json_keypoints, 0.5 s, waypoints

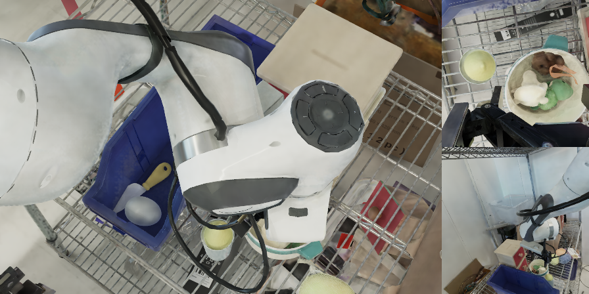R 661 -62 105, 8 18 -98, 100 -6 7, 88. Camera 357 -240 917, 35 31 -88, 66 -75 0
{"arm": {"points": [651.7, -83.4, 222.8, 607.3, -58.5, 101.4, 715.0, -65.0, 108.9]}}

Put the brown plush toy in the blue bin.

{"arm": {"points": [676.8, -94.9, 170.4, 661.1, -49.7, 56.8, 716.5, -53.2, 61.4]}}
